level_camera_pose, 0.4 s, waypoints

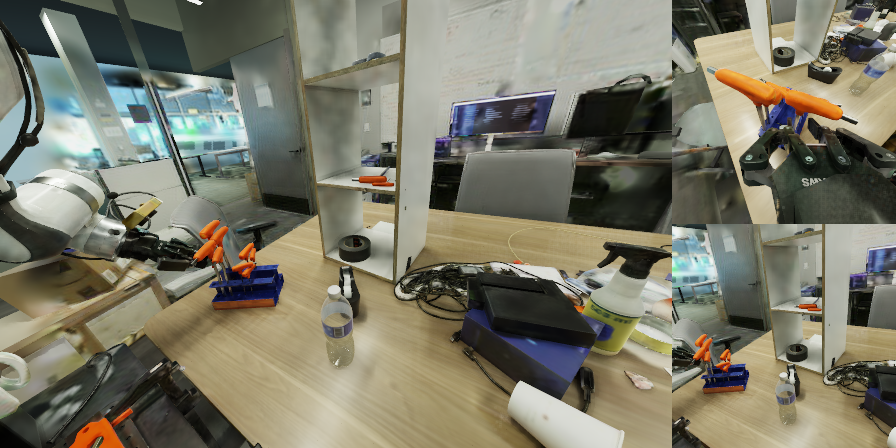R -398 311 502, 71 61 35, 44 0 -90, 30. Camera 487, -3 41 91, 100 8 0
R400578375571561535544500410030

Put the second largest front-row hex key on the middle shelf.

R405583378570563533543499410030
